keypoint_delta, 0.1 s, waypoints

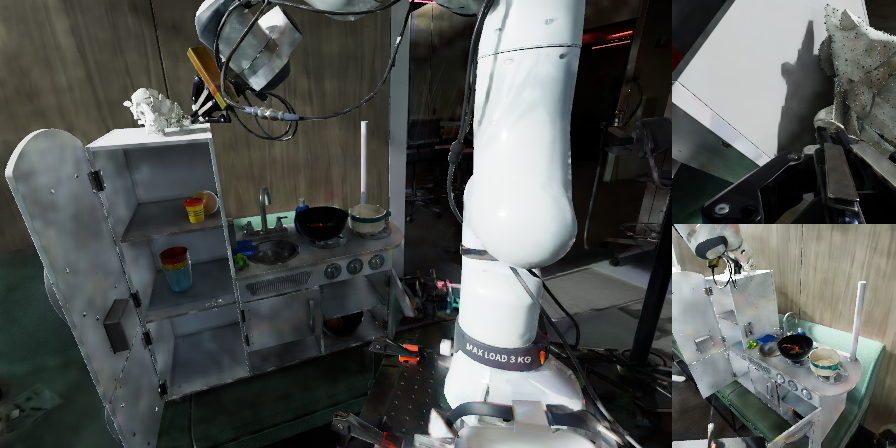R -356 -8 890, -79 53 32, -49 -85 19, 9. Camera 418, -1 31 95, 100 4 0

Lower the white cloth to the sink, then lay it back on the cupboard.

R502500500496495498505511495
